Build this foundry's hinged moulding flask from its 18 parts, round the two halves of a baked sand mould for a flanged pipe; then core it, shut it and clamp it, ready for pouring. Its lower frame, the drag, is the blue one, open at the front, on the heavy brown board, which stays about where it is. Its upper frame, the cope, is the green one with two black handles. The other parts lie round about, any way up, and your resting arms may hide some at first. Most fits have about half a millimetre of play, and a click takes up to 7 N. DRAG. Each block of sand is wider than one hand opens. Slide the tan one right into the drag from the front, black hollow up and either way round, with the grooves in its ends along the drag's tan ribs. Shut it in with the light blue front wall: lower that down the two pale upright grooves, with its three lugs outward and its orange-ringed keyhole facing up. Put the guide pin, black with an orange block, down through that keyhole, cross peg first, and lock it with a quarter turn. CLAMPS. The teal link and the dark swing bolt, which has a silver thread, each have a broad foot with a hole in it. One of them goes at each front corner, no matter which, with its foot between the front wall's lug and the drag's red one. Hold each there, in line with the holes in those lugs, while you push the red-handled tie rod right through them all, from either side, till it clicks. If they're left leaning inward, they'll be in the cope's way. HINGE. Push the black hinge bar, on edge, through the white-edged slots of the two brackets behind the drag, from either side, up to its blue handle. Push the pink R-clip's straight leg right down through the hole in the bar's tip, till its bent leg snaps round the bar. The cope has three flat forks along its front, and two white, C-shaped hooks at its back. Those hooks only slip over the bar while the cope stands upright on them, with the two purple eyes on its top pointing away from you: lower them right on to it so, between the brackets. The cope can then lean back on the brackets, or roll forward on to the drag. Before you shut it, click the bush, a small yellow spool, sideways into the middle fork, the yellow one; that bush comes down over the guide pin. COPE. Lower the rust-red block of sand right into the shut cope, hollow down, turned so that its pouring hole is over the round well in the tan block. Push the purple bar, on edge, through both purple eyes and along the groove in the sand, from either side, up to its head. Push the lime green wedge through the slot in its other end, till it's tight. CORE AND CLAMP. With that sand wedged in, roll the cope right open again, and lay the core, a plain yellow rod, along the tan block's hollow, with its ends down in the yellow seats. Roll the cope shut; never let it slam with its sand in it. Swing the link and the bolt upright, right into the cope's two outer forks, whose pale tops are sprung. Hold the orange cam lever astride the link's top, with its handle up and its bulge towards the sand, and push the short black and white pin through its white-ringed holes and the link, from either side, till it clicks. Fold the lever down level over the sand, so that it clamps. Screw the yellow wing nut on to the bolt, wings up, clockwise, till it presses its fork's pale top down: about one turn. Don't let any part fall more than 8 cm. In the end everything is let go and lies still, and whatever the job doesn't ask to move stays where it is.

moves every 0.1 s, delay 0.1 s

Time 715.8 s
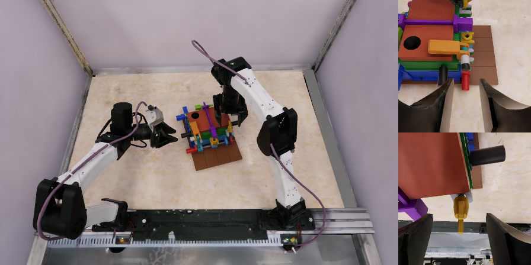C560 R519707373504600494600497506067 L469696355594524526527497404033

R499499500500493501500
R499500500500485501500
R499500500500478501500
R498502499499475501500
R498503499499473501500
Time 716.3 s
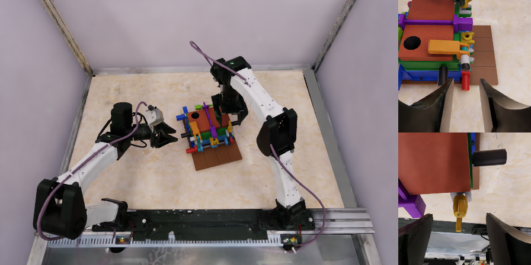C560 R519706373503600495598498518067 L469696355594524526527497404033

R499503498499472501500
R500502498499472501500
R499501498499471501500
R499502498499471501500
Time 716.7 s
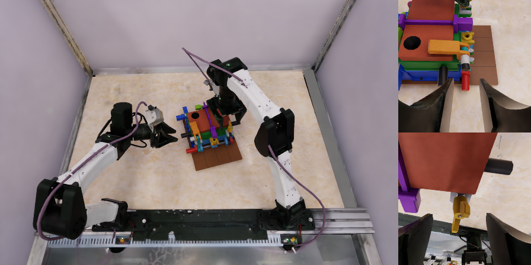C560 R518706373503600496591499542067 L469696355594524526527497404033

R499502499499471501500
R499502499499471501500
R499502499499471501500
R499502498499471501500
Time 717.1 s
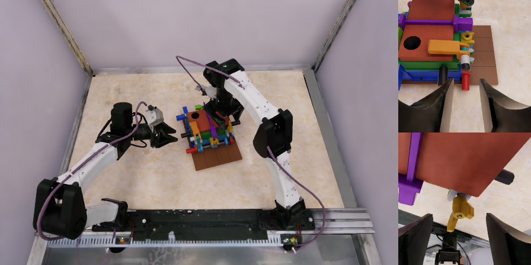C560 R518706372503600497576499565067 L469696355594524526527497404033

R499502498499471501500
R500502497499471501500
R501502497499472501500
R501501497499472502500
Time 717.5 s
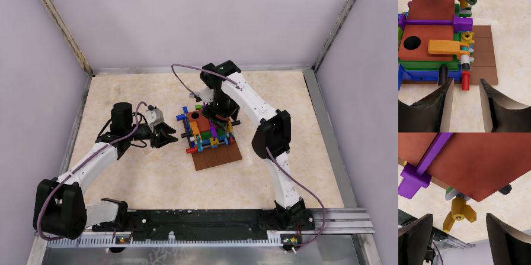C560 R517707371504600496556501583067 L469696355594524526527497404033

R500498498500472503500
R499496498501471503500
R498494498502471504500
R497491499503471505500
